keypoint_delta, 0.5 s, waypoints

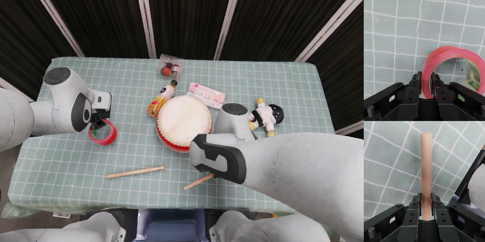R 136 785 97, -4 91 -41, 41 -36 -84, 14. L -326 772 304, 0 100 -1, 5 -1 -100, 14. Camera 848, 1 93 37, 100 -1 0

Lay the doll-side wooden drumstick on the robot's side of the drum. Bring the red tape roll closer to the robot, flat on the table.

R433503474500498500488510524 L536505445497500514499500486
